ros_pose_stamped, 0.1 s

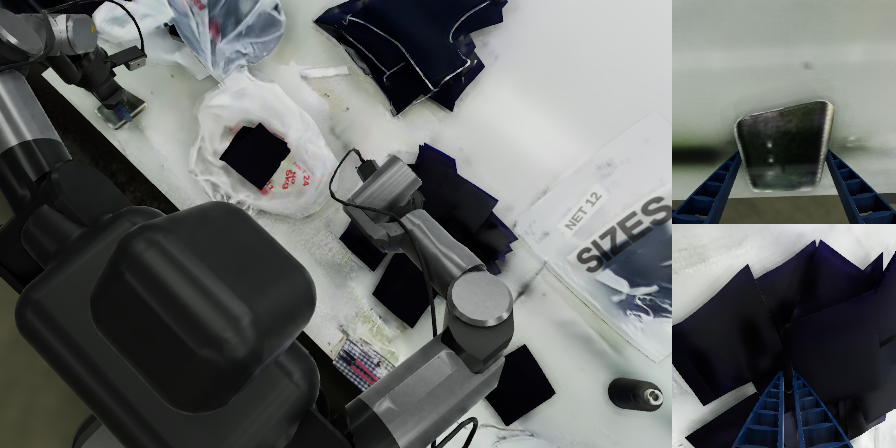R 411 -45 68, 25 -7 -97, 93 -25 26, 9. L 172 614 16, 0 0 -100, -2 -100 0, 80. Camera 110 -144 1150, 18 17 -97, 69 -72 0
right_pose: {position: {x: 0.4111, y: -0.0448, z: 0.0676}, orientation: {x: 0.788, y: 0.602, z: 0.078, w: 0.103}}
right_gripper: {position: 0.0086}
left_pose: {position: {x: 0.1723, y: 0.6138, z: 0.0158}, orientation: {x: -1.000, y: 0.011, z: 0.001, w: 0.001}}
left_gripper: {position: 0.0798}

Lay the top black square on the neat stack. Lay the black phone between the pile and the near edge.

right_pose: {position: {x: 0.4111, y: -0.0451, z: 0.0718}, orientation: {x: 0.788, y: 0.602, z: 0.078, w: 0.103}}
right_gripper: {position: 0.0000}
left_pose: {position: {x: 0.1743, y: 0.6136, z: 0.0201}, orientation: {x: -1.000, y: 0.012, z: 0.001, w: 0.001}}
left_gripper: {position: 0.0386}
